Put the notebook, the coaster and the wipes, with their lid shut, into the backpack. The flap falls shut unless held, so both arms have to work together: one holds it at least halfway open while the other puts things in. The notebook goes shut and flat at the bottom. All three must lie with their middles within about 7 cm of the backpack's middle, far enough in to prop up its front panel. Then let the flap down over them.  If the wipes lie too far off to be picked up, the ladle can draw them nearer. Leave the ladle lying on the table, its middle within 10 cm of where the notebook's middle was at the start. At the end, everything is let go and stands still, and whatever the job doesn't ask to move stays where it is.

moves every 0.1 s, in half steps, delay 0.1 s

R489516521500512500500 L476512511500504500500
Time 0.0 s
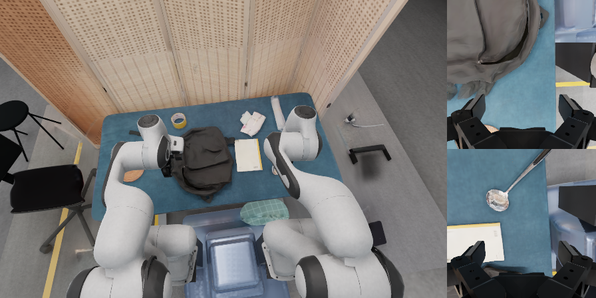C561 R560734367498600498500498400085e564648250 L436737359500600495505495400085e440648245

R477532541500524500500 L454526520500510500500
R465546560500536500495 L432538530500514500500
R459560571497540499495 L417550534500516500500
R457564578496542500495 L414556537498518501500
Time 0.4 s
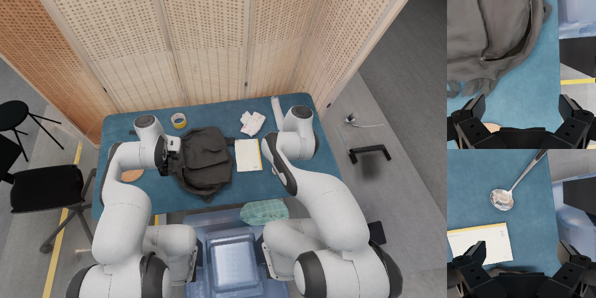C561 R558737371498600501490500401081e564646254 L431738361500600496501496400085e440647247

R459566582496544500500 L414558537498518501500
R461564583496544501500 L416556538498520501500
R461562583496546501500 L416554538498520501500
R461562583496546501495 L415552541498520501500
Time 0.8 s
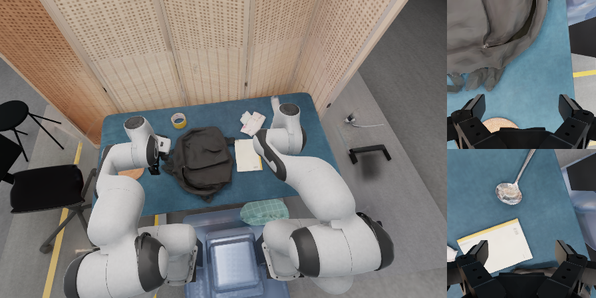C561 R552745381499600501469500405078e561642268 L419745366501600497493497400085e438644256

R459562584496546501495 L413550542498520501500
R457564585496544501494 L411550542496518501495
R457564585497544503500 L411552542497518503495
R459566584497544503500 L411554542497520503500
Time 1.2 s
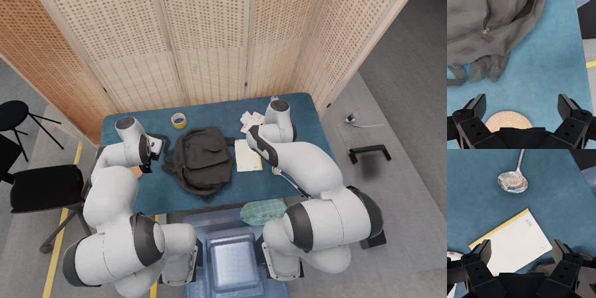C561 R546753391499600501450500414071e560640282 L408752371501600498485498401081e435641266

R459566584496544501500 L411554542497520503500
R461566583498544501495 L411554541496520501500
R462566585497544499495 L409554541496520501500
R463566587499544498495 L409554543498520501500
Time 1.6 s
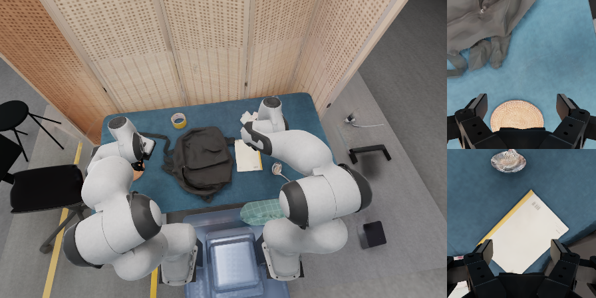C561 R540760401498600500432499427066e559641297 L397758376500600498476498403080e432641278

R463566587499544498500 L412556544498518501500
R463568587499544498500 L415556545500518500500
R460568586497542499500 L416558545499518498500
R457570585497542499495 L416558545499518498496
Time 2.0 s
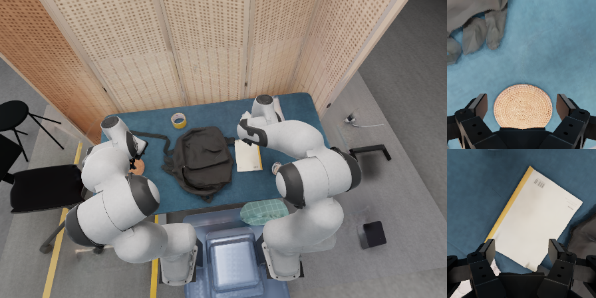C561 R535768411498600500417499444063e559645311 L384764381499600498467498406080e430641290

R456570585499542498495 L416558545499516498500
R456570587499542498494 L415558545499516498500
R458570587499542496500 L415558545499518498500
R459570589499542496500 L415558545499518498500
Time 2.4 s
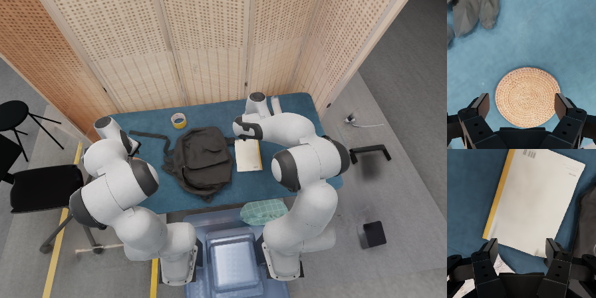C561 R529775421498600500407498462055e557651324 L373770385499600498460498409076e426644302

R461572590500542496500 L413558546500518500500
R461572588500542496495 L413560546500518500500
R463572587500544496495 L413560548502518499500
R474556566500530496500 L415560547501518497500
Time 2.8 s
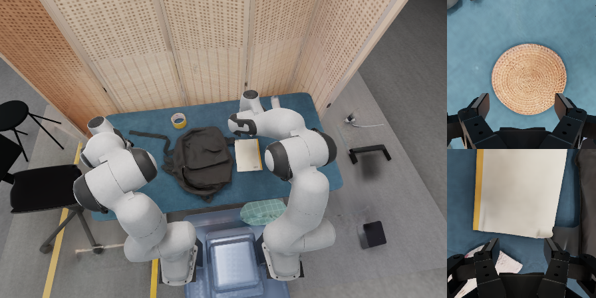C561 R523783431498600500401498483051e555658335 L361777390499600498452498412076e422649313

R486540546500518496500 L416560549501518497500
R495524527499508496500 L422558547501516497495
R503514518500504496500 L432554545501514497495
R504510511e479510506 L443548541501512497500
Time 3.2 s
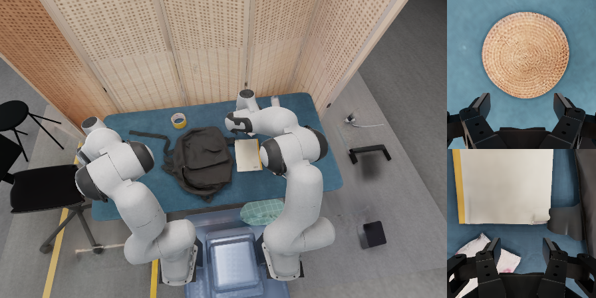C561 R520788437498600500400498492050e552664341 L351782394499600499445498416074e418655321

R503510507e478508504 L463536531501510497500
R500510504 L470532529501508497500
R494510500 L475526525502506495500
R496506500 L476524522502506495500
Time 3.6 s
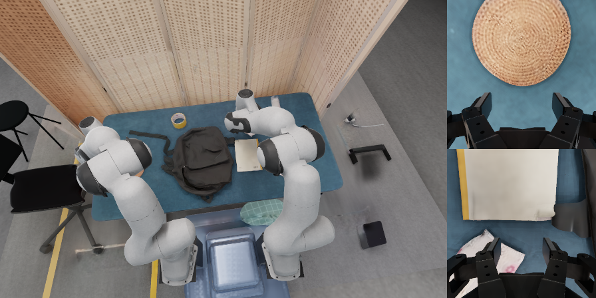C561 R521789439501600501400501493050e550665341 L344787398498600499441498419071e413660327

L477524519502506495500
L480522516500506496500
R501496497 L484522515500504496500
R499496496 L485522516500504496500
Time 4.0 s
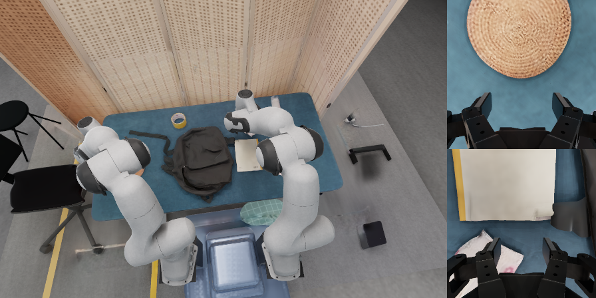C561 R521790439500600501400501494050e549665341 L340789400497600500439498421071e411663329

R499498496e487498494 L487522516500504494500
R499498496e487498494 L490518512500504494500
L495516508500502494500
L500514506500502494500
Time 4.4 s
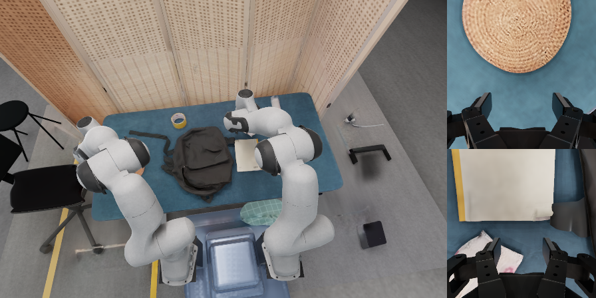C561 R521790439500600500400500494050e548665341 L338790401497600500438498422071e410664330

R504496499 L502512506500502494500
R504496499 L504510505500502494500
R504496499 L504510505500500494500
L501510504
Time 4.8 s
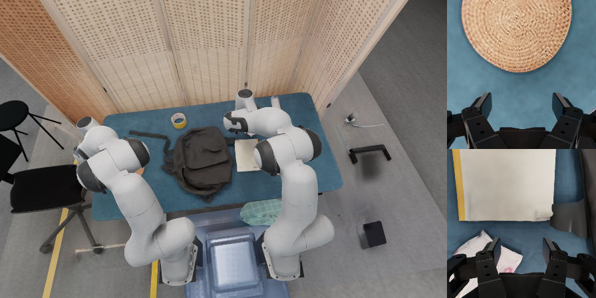C561 R521790439500600500400500493050e548665341 L338790401498600500438498422071e410665331

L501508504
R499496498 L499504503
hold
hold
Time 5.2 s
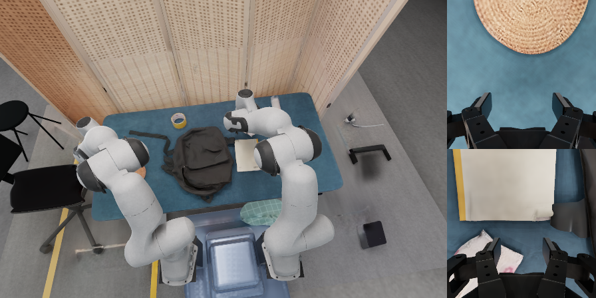C561 R521789439500600500400500493050e548665341 L338792402500600499438499422071e409666331

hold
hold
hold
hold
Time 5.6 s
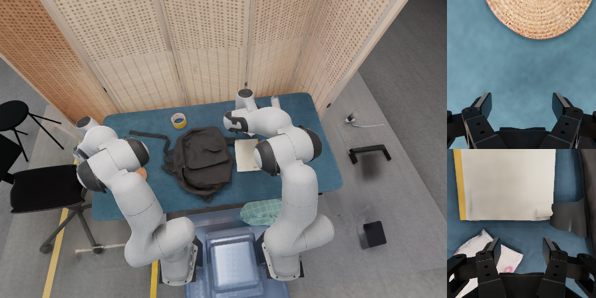C561 R521789439500600500400500493050e548665341 L338792402500600499438499422071e409666331

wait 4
R502528499 L510502470500496500500
R504552500 L518506442500490500500
R505572502500502500500 L525512420502486499500
R503584507 L528514406503484501500
R501578513 L524532422503486503500
R499566513 L522548445504490505500
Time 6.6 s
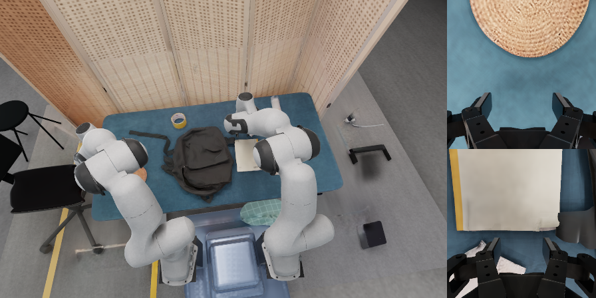C561 R522796436501600497400501493050e547667343 L340795393502600498441500419071e409664329

R497552514505502502500 L518552468504494505500
R497542514505502502500 L515552484504496505500
R498530507507500502500e483514506 L510546492
R499526498507500502500e485506501 L507542495
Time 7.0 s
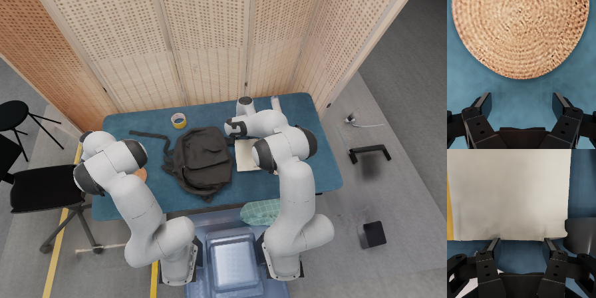C561 R522802436501600497400501494050e547670345 L343801388502600499444500417071e409664329

R504526477507502502500 L510530492
R508524454507502502500 L515520488
R513524433504504500500 L528510479
R518522414 L542506469
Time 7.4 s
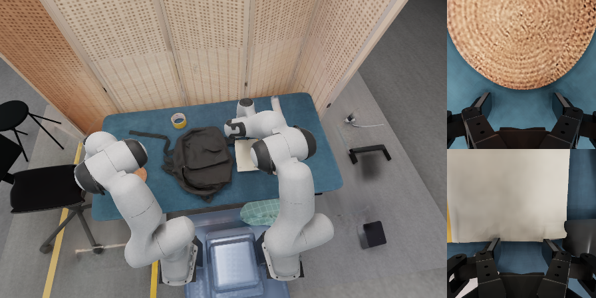C561 R522802435500600499400500495050e546669344 L344805387502600499445500417071e408665330

R519522405500506500500 L554500462
R520522400500506500500 L568498455
R520522400500508500500e493464460 L577498449
R520522400499508498500e491466459 L580498446
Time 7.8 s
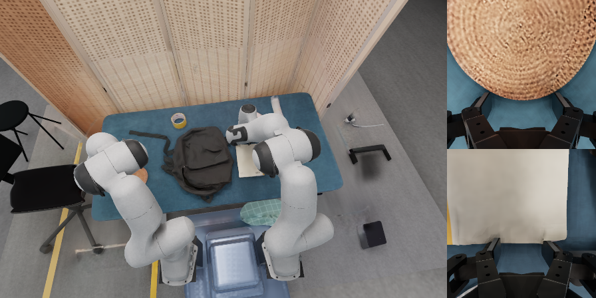C561 R524802425499600500400499496050e546664339 L349806383501600500444500417071e410663328

R519522399499508498500 L580498446
R518522401 L578498447
R520522400502506499500 L578498447
R520522400502508499500 L578498447
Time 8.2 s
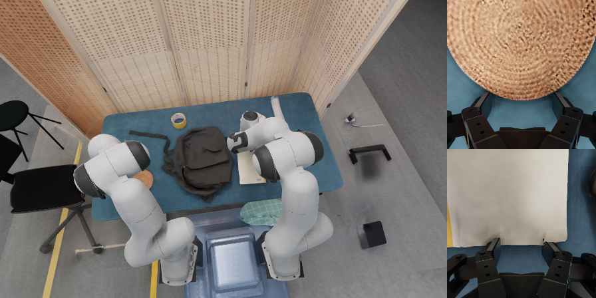C561 R526802414500600499400500498050e546659333 L358806377501600500443500418071e413659324

R522520400500508500500 L578498447
R519520399499508498500 L578498447
R519520399499508498500e495478464 L578498447
R518520401499508498500e492480462 L578498447
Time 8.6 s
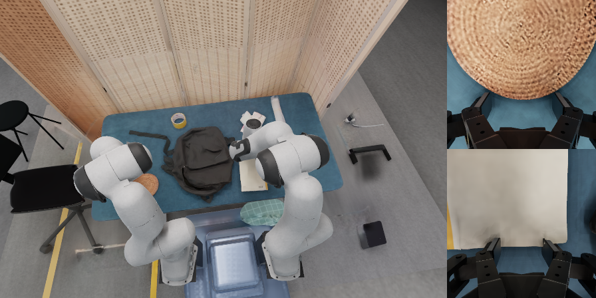C561 R529802403499600500400499501050e547655328 L366806372501600500443500418071e416655321

R517520399499508498500 L578498447
R518520401499506498500 L578498447
R520520400 L579498448
R522520400499506498500 L579498448
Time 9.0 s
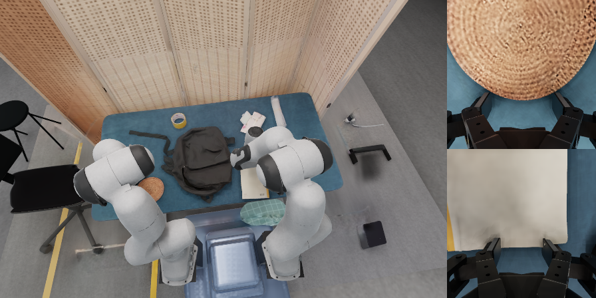C561 R530802393499600500400499503050e547652323 L374806367501600500443500418071e419652318

R522520400499508498500 L579498448
R522520400499508498500 L578498447
R517520421499506498500 L576496447
R512520442 L578496447
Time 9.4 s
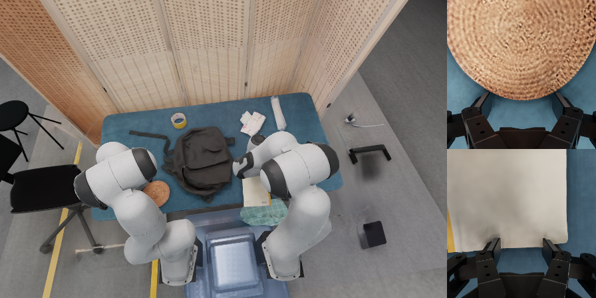C561 R533802381499600500400499505050e549648317 L384806360501600499443500418071e422650314

R508520460e484502498 L578498447
R505520474e480506503 L576496447
R503520480 L576496447
R504520483 L576496447
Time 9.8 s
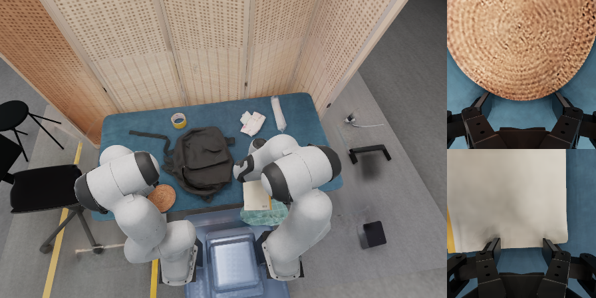C561 R533802377498600500400498508050e549647314 L392806354501600499443500418071e425647310

R504520483 L573496451
R503520486 L565496456
R503520486 L556496461
R503520486 L542496471
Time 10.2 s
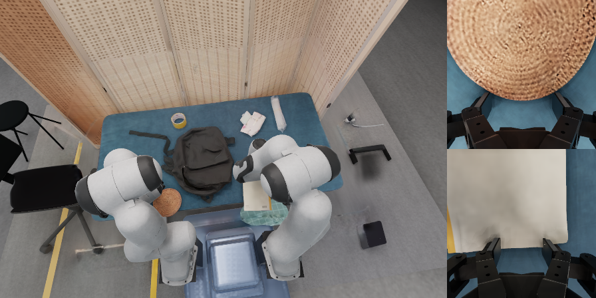C561 R533802377498600500400498508050e549647314 L401806349501600499443500418071e428646307

R504520488 L536496476
R504520488 L533496479
R504520488 L531496482
R504520488 L531496482
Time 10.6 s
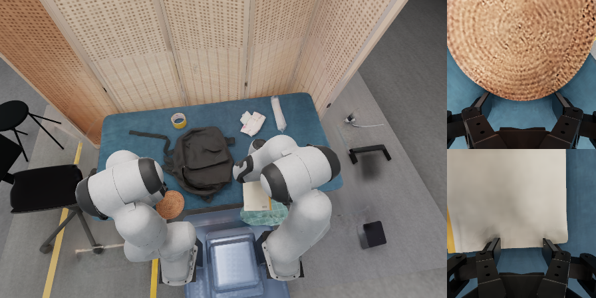C561 R533802377498600500400498508050e549647314 L404806346501600499444500417071e429645305

R504520488 L530496482
R504520488 L530496482
R504518488e478508509 L528496483
R504518488e478508509 L522496485
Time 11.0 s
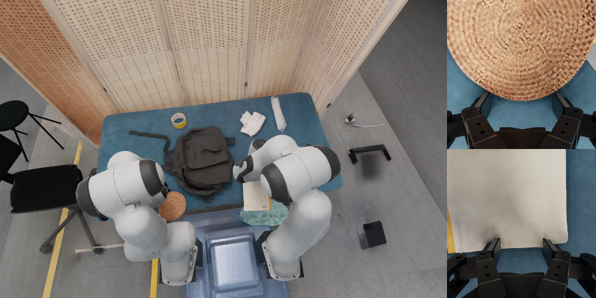C561 R533802377498600500400498508050e548647314 L407806344501600499444500417071e430645305

R504520488 L517496489
R504520488 L514496491
R505520490 L512496493
R505520490 L510496494
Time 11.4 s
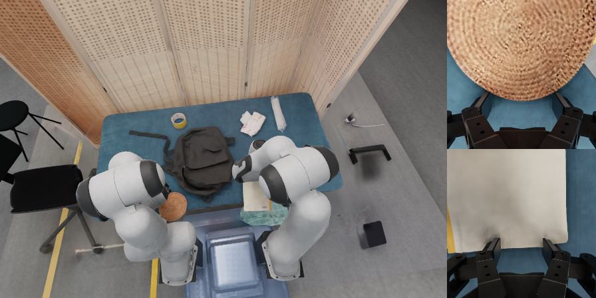C561 R533802376498600500400498508050e547647313 L408806344501600499444500417071e430644304

R505520492 L510496494
R505520492 L507496497
R505520492 L504498499
R505520492 L502500495
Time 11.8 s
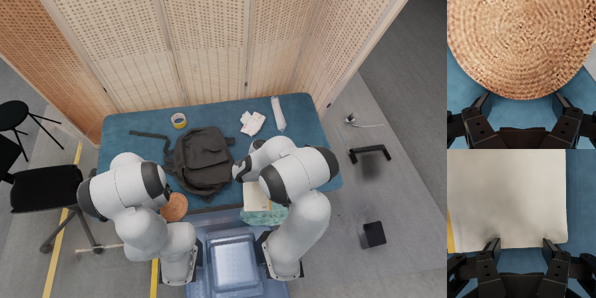C561 R533802376498600500400498508050e547647313 L409806343500600501444500417071e431644303

R505520492 L502502493
R505520492 L501504491
R505520492 L501504491
R505520492 L499504492
R505520492 L500504494
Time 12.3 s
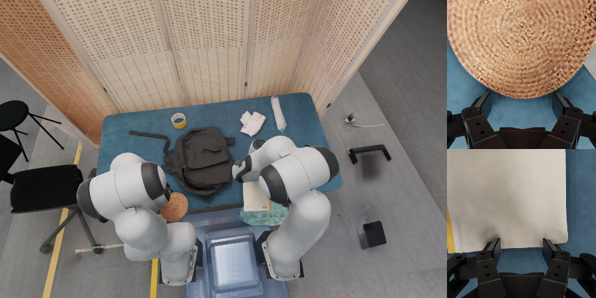C561 R533802376498600500400498508050e547647313 L409805344500600501445501417071e431644303

R505520492 L498502494
R505520492 L499502496
R505520492
R505520492
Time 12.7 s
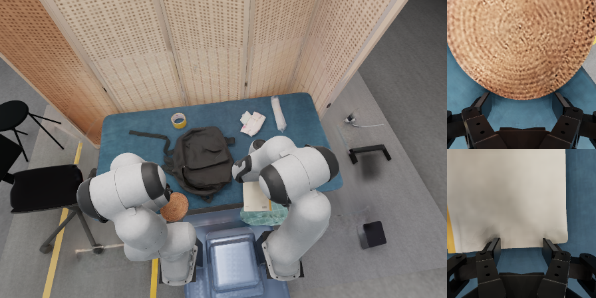C561 R533802376498600500400498508050e547647313 L410805343500600501445500417071e431644303

R505520492
R505520492
R505520492
R505520492
R505520492 L496500501
R505520492 L497500503
R505520492 L498500505
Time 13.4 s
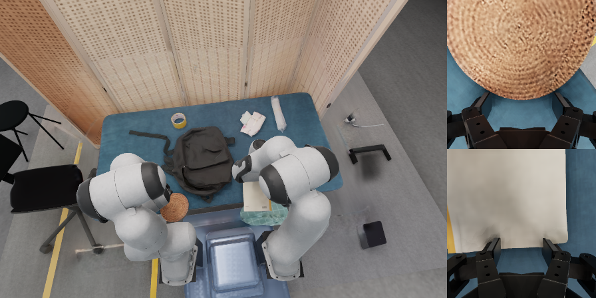C561 R533802376498600500400498508050e547647313 L410806342500600500445500416071e431644303

R505520492 L498500505
R505520492 L498500507
R505520492 L498500507
R505520492 L498500507
R508518482499506496500 L493474515
R510518470499512496500 L490448523
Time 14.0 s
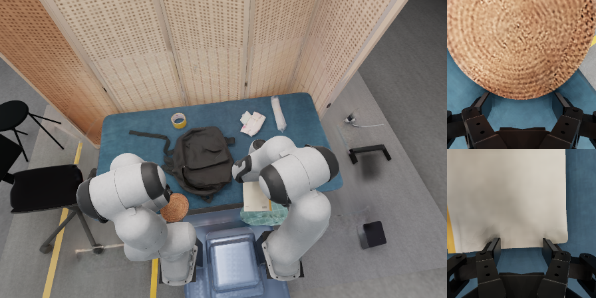C561 R533802376498600500400498508050e547647313 L410806342500600500444500417071e431644302

R511516462499516496500 L490428540e507476388
R514516452499520496500 L490410553502494499500e519476377
R513516455498516494500 L508410559504484500500
R511516462498512494500 L528418556506478500500
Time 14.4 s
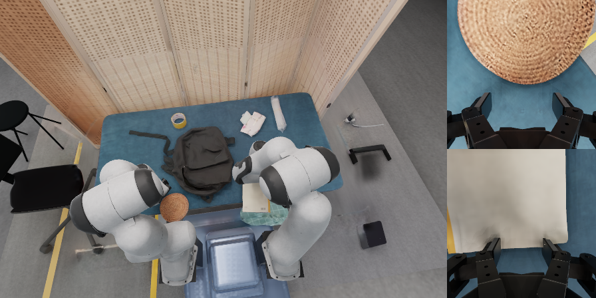C561 R534802374498600501401498514050e548647312 L408799347500600499444499417071e431642294

R508488471498508494500 L558434544508466499500
R507458478499504496500 L578446536510458498500
R505436492 L594452533510452498505
R498414505 L602456525511448496505
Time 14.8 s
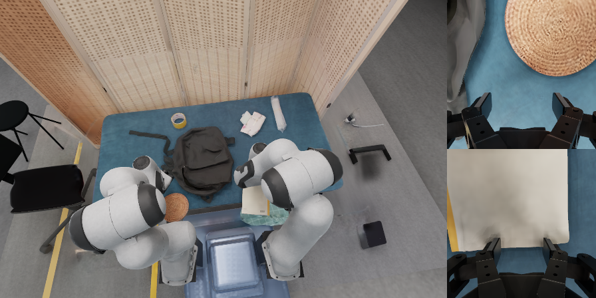C561 R535802372500600501401500517050e549646310 L412791354499600503455502411071e434640284

R503418503502502516500 L603456523511446496505
R510428494504502528500 L600456520511444496500
R525450471507498540500 L597456519513444495500
R532466449506496549500 L597458519513444495500
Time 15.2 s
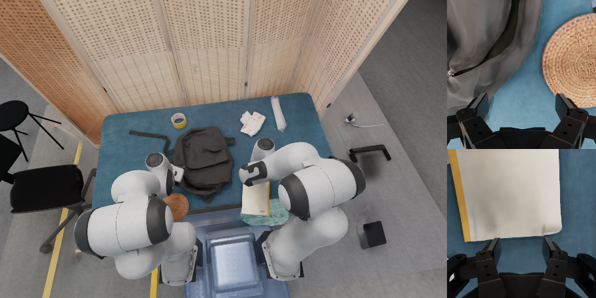C561 R537792371494600500402495518050e561642301 L427786360498600509482508402078e440640278

R533474440508494555500 L596460517514446497500
R531476441511494558500 L596462515515446499500
R526476445514494559500 L594466511515448501505
R522474446517496560500 L592468512515448501505
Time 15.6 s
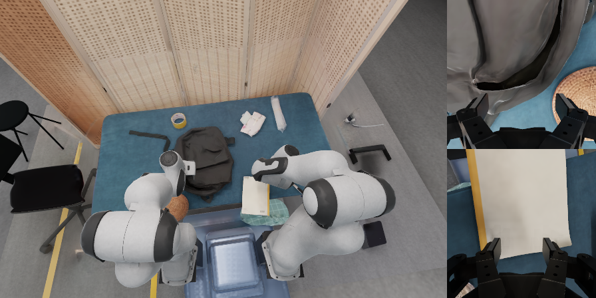C561 R544791363474597499405475516050e574642294 L439781363496599514504514401078e444641273

R519472448515496563500e597524405 L590472513518450502500
R522470451515496561500 L589474513521450505500
R533470457516496558500 L587478514522452507500
R541474461515498556500 L587480514523452509500
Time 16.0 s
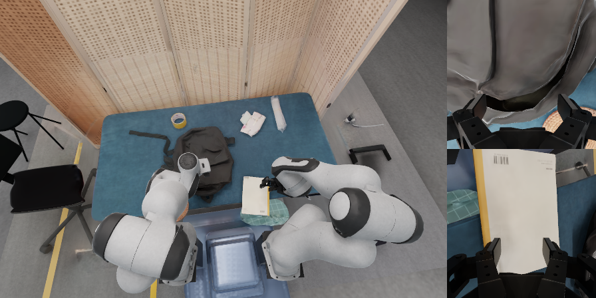C561 R548790351445583501417445512050e589645283 L455778364489597521529523407083e452642267

R545476461515500556500 L584484513526454512500
R550478462514498554500 L583488511525456514500
R559480463514498553500 L583492509526458518500
R568486459512494549500e546520532 L581494505526460522500
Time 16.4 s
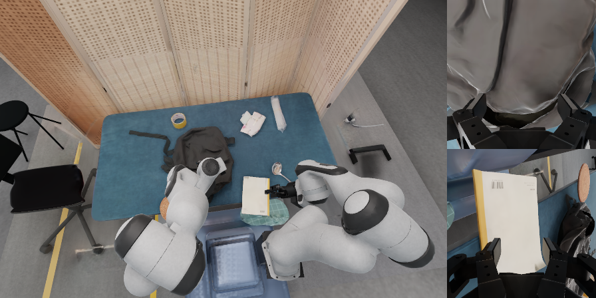C561 R552787342422562506439421509050e597648278 L469778365480594529547535419083e462646263

R568502459509492540500e571538524 L581496505526460524500
R565514458507488534500 L579498506527460526500
R554536469504490526500 L579498506530460527500
R541550484503492520500 L579500506530460529500
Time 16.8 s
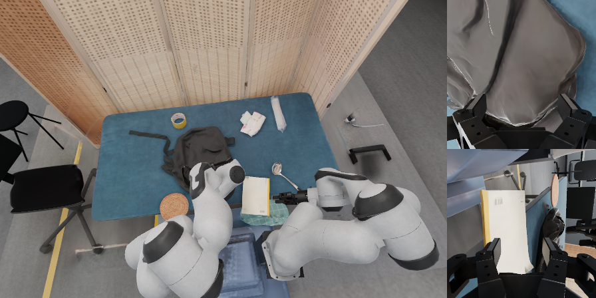C561 R559788334410543507457410505050e606653280 L483779365466588534557548433083e475653258

R524570501503496514500 L579502506530462529500
R517582511504496509500 L579504504530464527500
R515570518 L555504505523472521500
R515552522 L543518505517476517500
